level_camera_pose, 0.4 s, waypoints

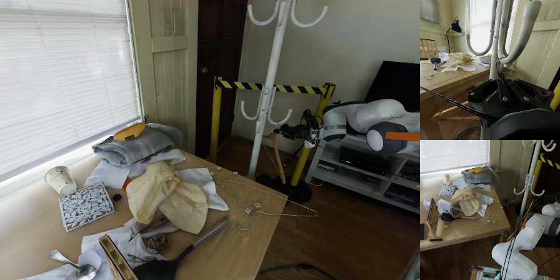R 381 509 956, -100 -1 -7, -7 -9 99, 4. Camera 642, 3 52 85, 100 -5 0
R595627489400499493493491599004

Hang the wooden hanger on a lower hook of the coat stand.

R595628489400500493493491599000
